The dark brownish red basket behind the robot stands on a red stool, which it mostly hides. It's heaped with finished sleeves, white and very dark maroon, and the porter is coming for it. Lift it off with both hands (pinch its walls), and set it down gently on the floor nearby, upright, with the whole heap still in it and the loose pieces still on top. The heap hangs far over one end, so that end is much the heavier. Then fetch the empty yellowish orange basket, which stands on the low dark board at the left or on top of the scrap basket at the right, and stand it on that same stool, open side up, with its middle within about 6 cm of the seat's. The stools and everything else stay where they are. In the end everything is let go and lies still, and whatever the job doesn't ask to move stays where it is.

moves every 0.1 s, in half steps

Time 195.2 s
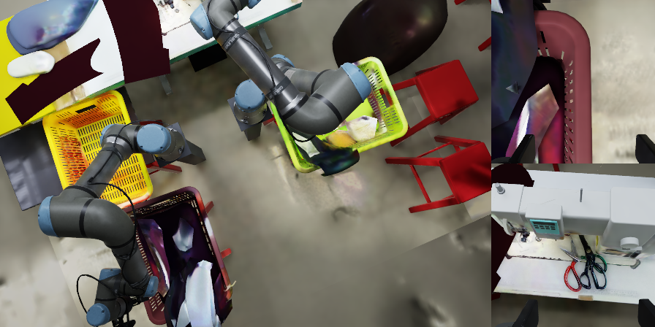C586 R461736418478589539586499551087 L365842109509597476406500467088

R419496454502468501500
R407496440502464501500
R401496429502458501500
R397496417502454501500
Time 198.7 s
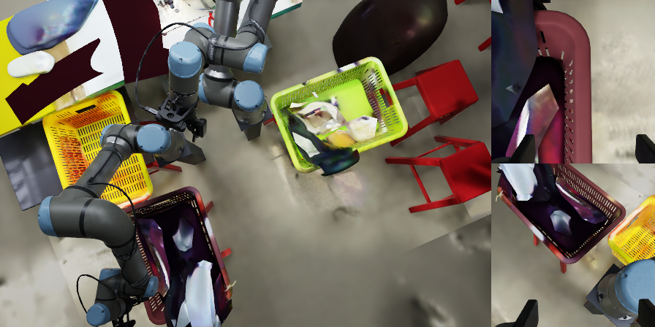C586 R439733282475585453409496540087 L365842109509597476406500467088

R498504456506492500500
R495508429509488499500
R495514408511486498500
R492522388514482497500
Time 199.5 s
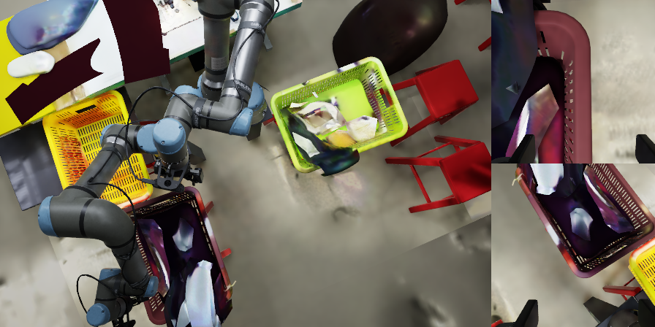C586 R437745242487592464402493518087 L365842109509597476406500467088

R498606334520470493500
R500624333520470493500
R503644338520470493500
R505660348520472493500
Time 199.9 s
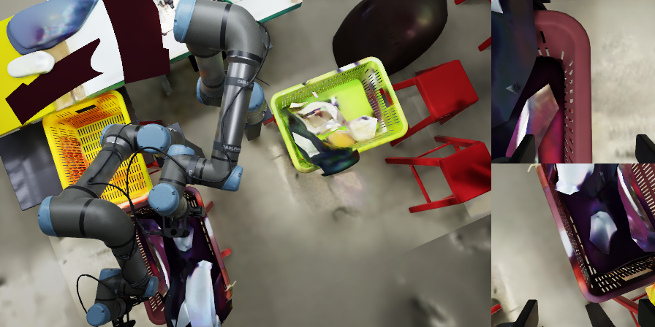C586 R437768212497597475400496498087 L365842109509597476406500467088

R509674360518472492500
R513682377517472489500
R515686394514472491500
R517684412514476491500
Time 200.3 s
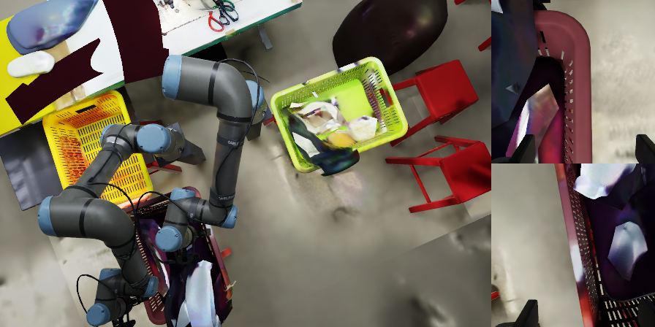C586 R439801190506599485402503481087 L365842109509597476406500467088

R519678430512478492500
R519664445512480492500
R517646462510482491500
R515620473509486493500
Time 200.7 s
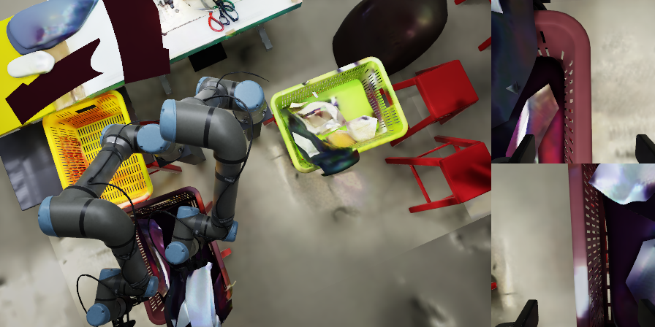C586 R443830181512599494405510470087 L365842109509597476406500467088

R511590483506490496500
R508554490503494497500
R504524495
R503506499
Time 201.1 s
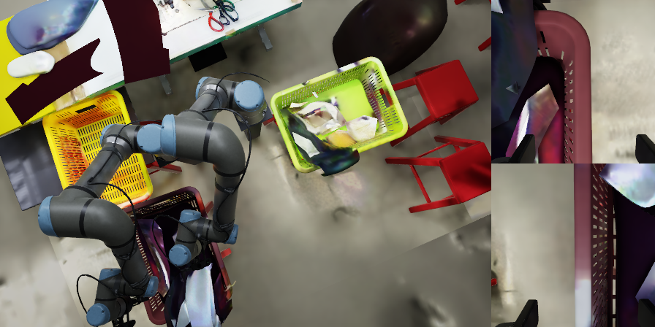C586 R444840179515599496407512467087 L365842109509597476406500467088

hold
hold
hold
R501512496500500500461 L502510501500500500461
R503522493500500500461 L503520499500500500461
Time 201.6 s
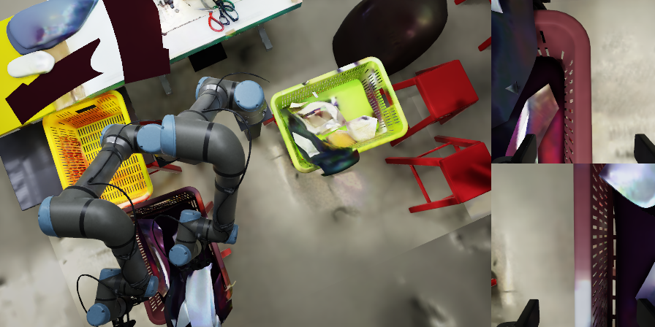C586 R444841179515599496407512467077 L365843109509597476406500467077

R504530489500500500463 L503526499500500500463
R507530488500500500479 L500528500500500500481
R507530488500500500494 L500526500
R507530488 L500528500
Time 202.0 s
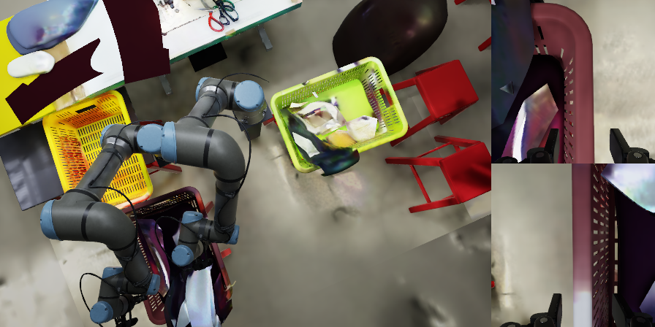C586 R445846177515599496407513467048 L366848109509597475406500467049

R508530486 L500526500
R507530488 L500526500
R507530488 L503524499
R507528488 L502526501
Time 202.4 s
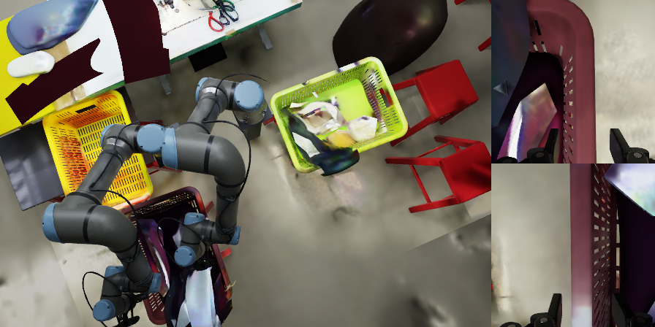C586 R446852175515599496407512467048 L366852108509597475406500467049

R507528488 L503524499
R505528491 L501528498
R504532495 L502530494
R506532496 L504532491
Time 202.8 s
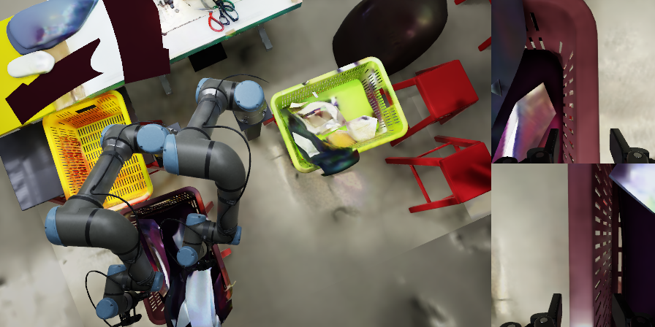C586 R447857174515599496407512467048 L366858108509597476406500467049

R507534498 L504530491
R507532498 L503530493
R504530500 L501528492
R504526500 L501524492
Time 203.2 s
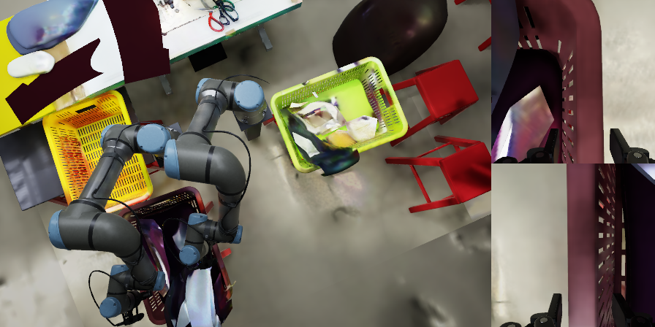C586 R448863173515599496407512467048 L366863107509597476406500467049

R505524498 L503522493
R505522498 L502520494
R504516500 L501516496
R503508499500502500460 L499506497500500500460
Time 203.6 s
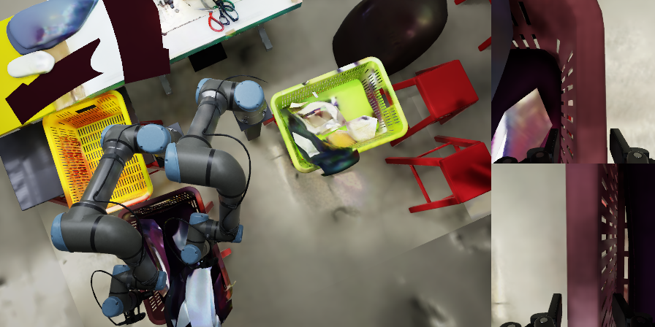C586 R448866173515599496407512467047 L367866106509597476406500467048

R501502498500502500460 L501500498500500500460
R500502500500500500460 L501500498500500500460
R502502501500500500466 L500500500500500500470
R502502501500500500466 L500500500500500500470
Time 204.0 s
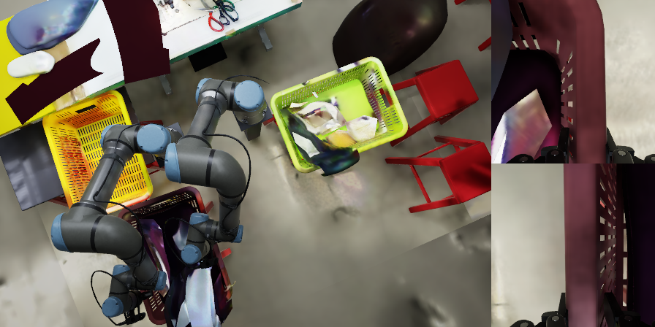C586 R448866173514599496406512467034 L367866106509597476406500467030

R502500501500500500466 L500500500500500500470
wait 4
R501488503 L500488500
R501476503 L500476500
R502466501 L500464500
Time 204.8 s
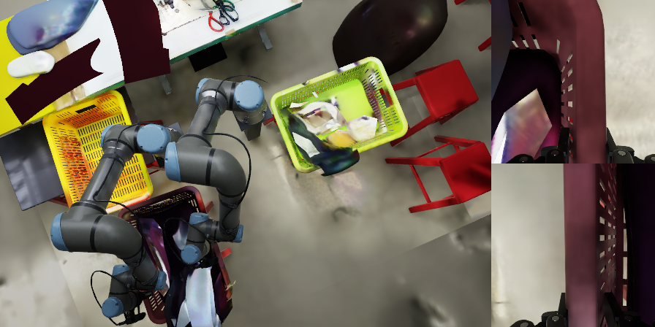C586 R448865174514599497406512467034 L367865106509597477406501467030

R502460494 L498456493
R501460496 L498456493
R500470496 L498468493
R500482496 L498478493
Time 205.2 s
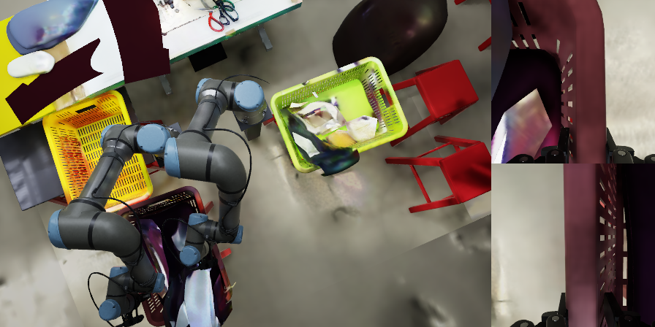C586 R448860174514599496406512467034 L367860106509597477406501467030

R500492496 L498488495
R500492496 L498488495
R500492496 L498488495
R501494496 L498490495
R501496498 L500494496
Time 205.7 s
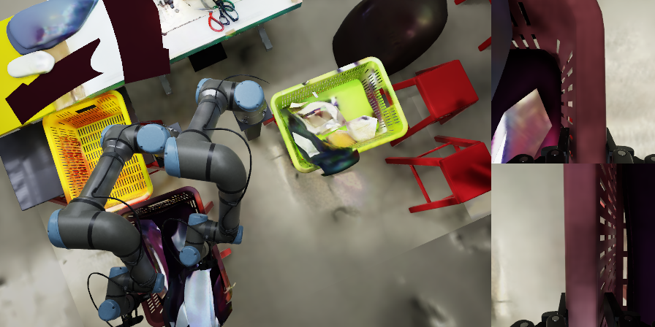C586 R448859173514599496406512467034 L367859106509597476406500466030

L499496497
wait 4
R513498499 L511496498
R524494499 L522494498
R534494500 L533492498
R534494500 L532492500
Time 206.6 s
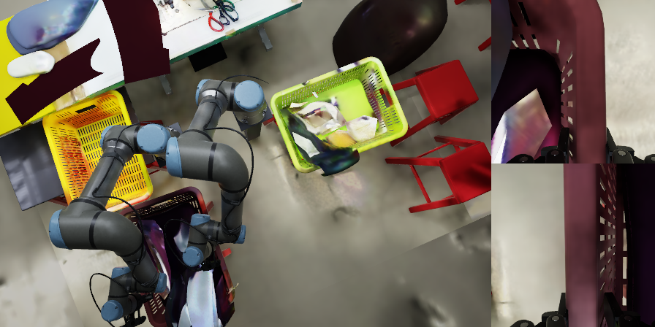C586 R452858173514599496406512467034 L371858106509597476406500466030

R534494500 L532492500
R534494500 L530492499
R533494502 L532494500
R530494501 L529494498
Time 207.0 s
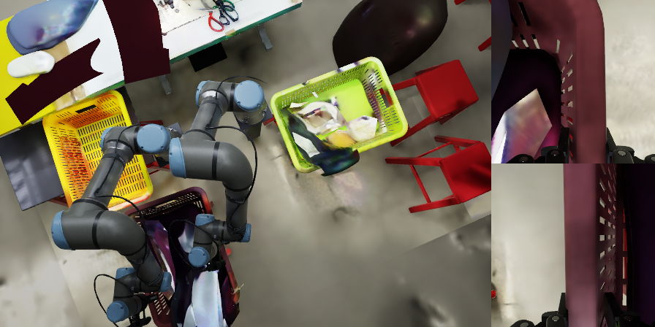C586 R458857173514599496406512467034 L377857106509597476406500466030

R532496502 L530494501
R532496502 L530494501
R535496505 L533494504
R533496504 L531494503
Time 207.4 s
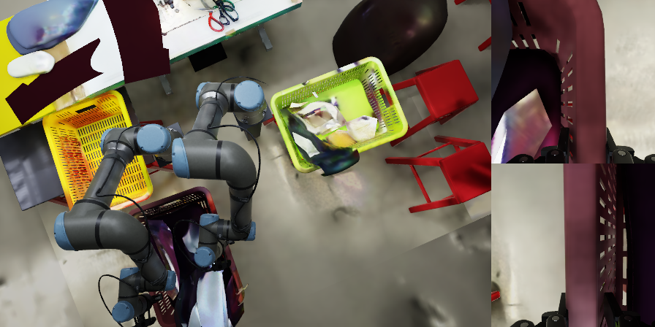C586 R464856173514599496406512467034 L382856106509597476406500466030

R533496504 L531494503
R533496504 L531496503
R534496507 L533496504
R530496505 L529496503
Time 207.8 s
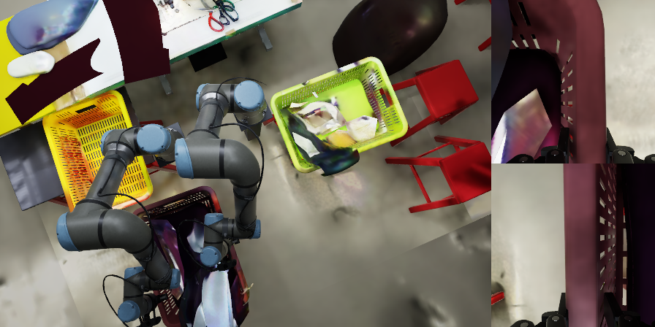C586 R469855174514599496406512467034 L388855107509597476406500466030

R530496505 L529496503
R530496505 L529496503
R534498507 L532496506
R534498507 L532494506
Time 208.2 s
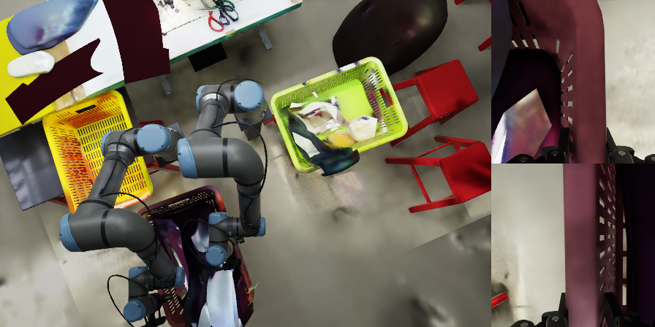C586 R475855175514599496406512467034 L394855107509597476406500466030

R534498507 L532496506
R534496507 L533496504
R532498506 L533496504
R532498506 L530496505
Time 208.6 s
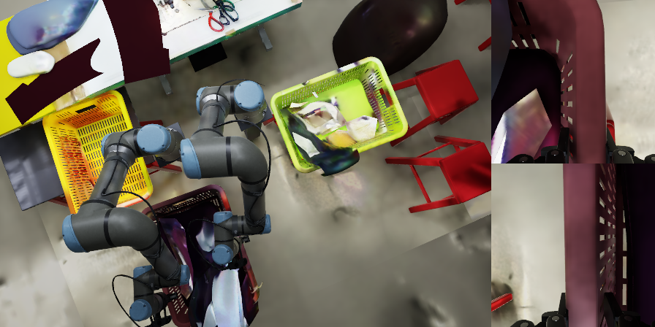C586 R481854176514599496406512467034 L400854108509597476406500466030

R532498506 L530496505
R532498506 L530498505
R534498507 L532498506
R534500507 L532498506
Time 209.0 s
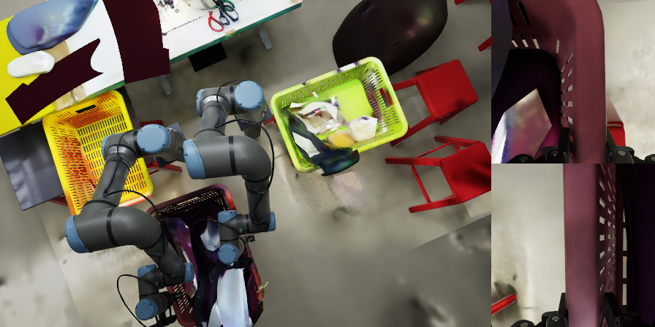C586 R487854177514599496406512467034 L405854109509597476406500466030

R534498507 L532498506
R532498506 L530498505
R534498507 L532498506
R530500505 L530498505
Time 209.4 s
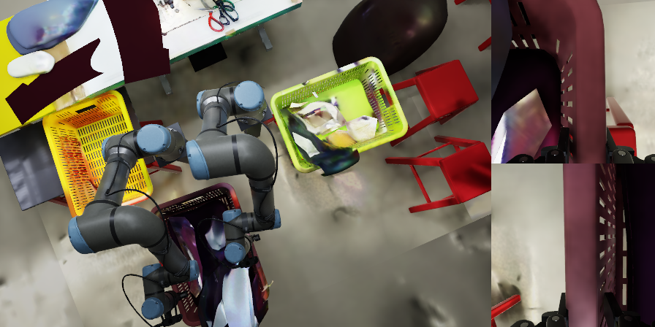C586 R492853178514599496406512467034 L411853110509597476406500466030

R532500506 L530500505
R530500505 L530500505
R534500507 L532502506
R532502506 L530500505
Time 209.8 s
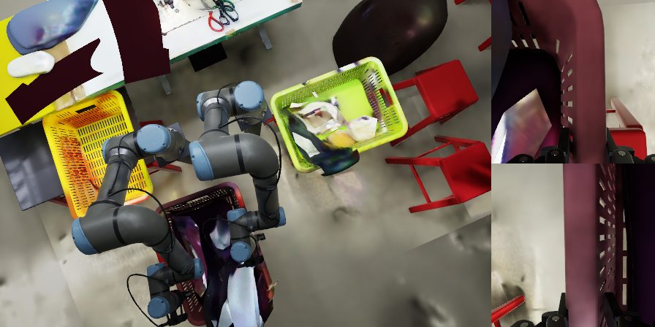C586 R498853179514599496406512467034 L417853111509597476406500466030

R534502507 L532502506
R534502507 L532502506
R534502507 L532502506
R530502505 L528502506
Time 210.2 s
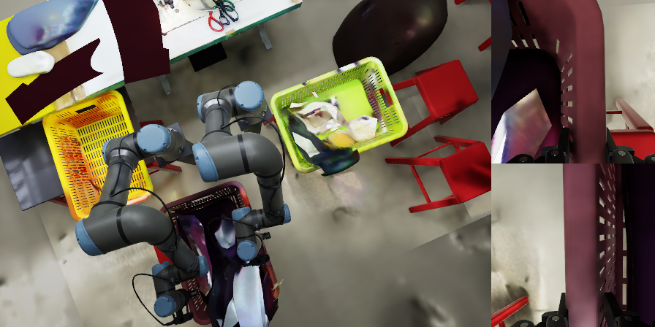C586 R504854180514599496406512467034 L423854112509597476406500466030

R530504505 L528502506
R532506506 L528506506
R532506506 L530508505
R532508506 L530510505
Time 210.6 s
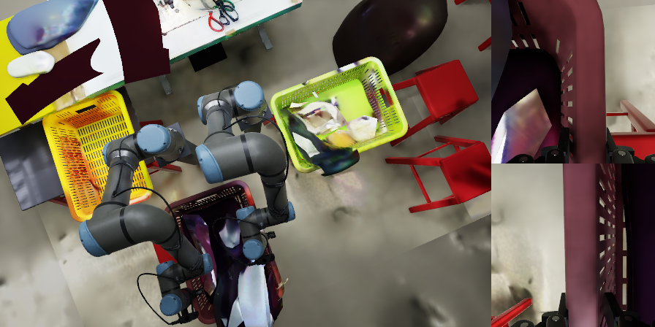C586 R510854181514599496406512467034 L429854113509596475406500466030

R532510506 L529512507
R534512507 L529512507
R534512507 L529512509
R531512508 L529514509
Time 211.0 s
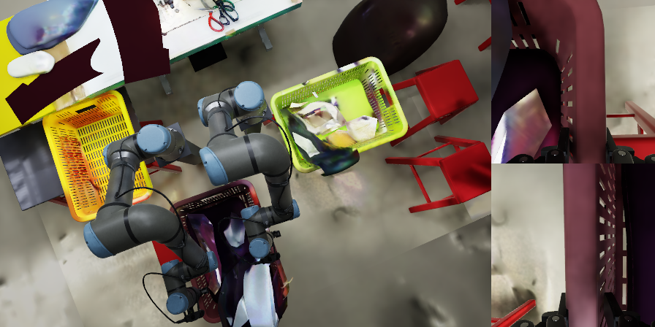C586 R515855181514599496406512467034 L434855114509596475406500466030

R529516507 L527518508
R528518505 L525522508
R528522505 L526524506
R528520505 L526522506
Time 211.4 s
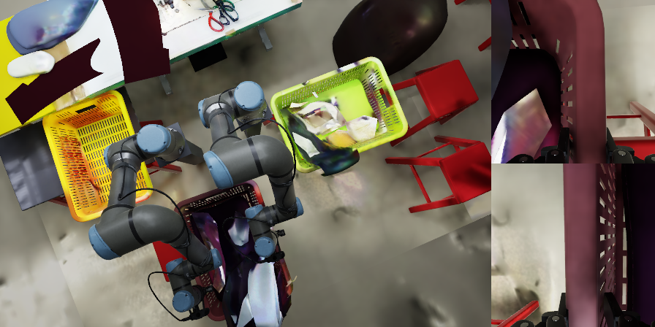C586 R520858182514599496406512467034 L439858115509596475406500466030

R529520503 L526522506
R528520505 L525522508
R529522503 L526524506502502501490
R529520503 L526522506
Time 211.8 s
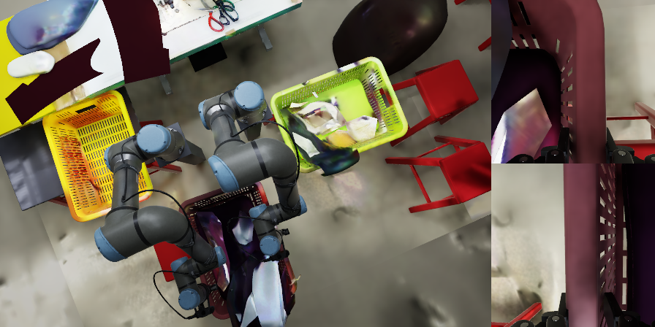C586 R525861183514599496406512467034 L444861116509597475406500467030

R525522501 L522526504
R523526502500502500490 L519528505
R523528500 L518530503
R523528500 L518530505
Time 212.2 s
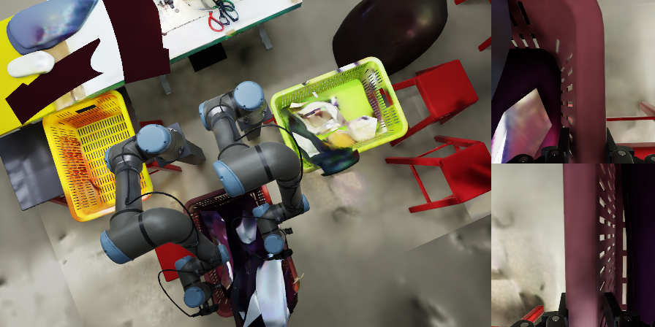C586 R529865183514599496406512468033 L448865116509597476406501467030

R523528500 L518530503
R523528502 L518530505
R523528502 L520530503
R521526502 L518528505
